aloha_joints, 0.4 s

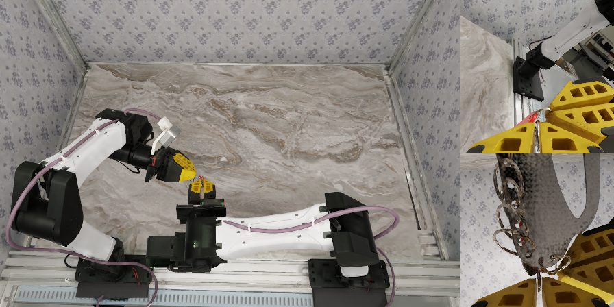R joints 92 107 89 -65 74 -92, 146 64 245, 96 7 -27, -5 100 8, 3. L joints -15 88 60 -84 83 73, 172 89 244, -28 -95 -13, -77 14 62, 1. Camera -163 -17 925, 50 3 -87, 3 -100 -1
[-0.260, 1.528, 1.051, -1.460, 1.441, 1.272, 0.01, 1.613, 1.864, 1.549, -1.135, 1.288, -1.608, 0.03]

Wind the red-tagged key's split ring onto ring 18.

[-0.270, 1.527, 1.050, -1.398, 1.415, 1.209, 0.00, 1.643, 1.853, 1.521, -1.136, 1.280, -1.608, 0.00]
